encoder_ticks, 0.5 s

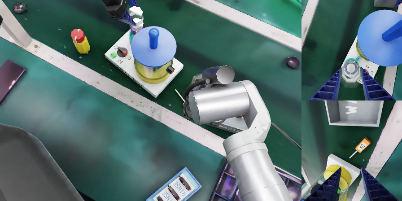R joints -80 -26 74 -70 -76 54 29, 452 65 94, 21 30 -93, -81 -48 -34, 46. L joints -41 64 -21 -70 89 73 141, 481 335 159, 30 -41 -86, -81 -59 1, 42. Camera 188 -68 869, 21 24 -95, 75 -66 0
1143,1751,2892,1252,1188,2665,2383,46,1581,2771,1810,1247,3055,2878,3652,42

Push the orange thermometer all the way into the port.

1216,1753,2860,1270,1259,2693,2767,46,1581,2771,1811,1247,3055,2878,3652,30
